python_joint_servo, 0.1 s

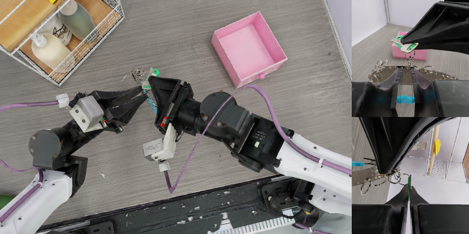R joints 48 80 49 15 -6 -87, 315 18 244, 56 78 -28, 23 18 96, 4. L joints -21 90 27 75 46 -10, 308 54 214, 38 -91 15, -92 -38 1, 11. Camera 141 5 764, 18 -4 -98, -22 -98 0
right.servo_j([0.841, 1.394, 0.848, 0.258, -0.099, -1.515])
right.gripper.move(0.004)
left.servo_j([-0.364, 1.573, 0.475, 1.310, 0.801, -0.167])
left.gripper.move(0.011)

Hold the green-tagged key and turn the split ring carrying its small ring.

right.gripper.move(0.000)
left.servo_j([-0.385, 1.609, 0.480, 1.367, 0.788, -0.184])
